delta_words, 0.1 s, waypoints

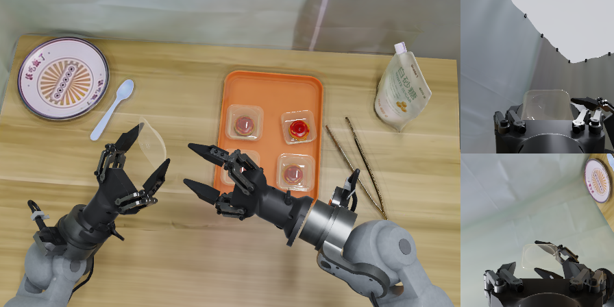R -61 875 254, -89 3 45, -14 93 -35, 89. L -116 871 284, 59 -58 56, 56 -21 -80, 78. Camera 1223, 0 96 30, 100 0 0

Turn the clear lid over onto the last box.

R left 23 down 1 away 13 tipaway 0 open 1 L down 2 tipaway 0 close 2
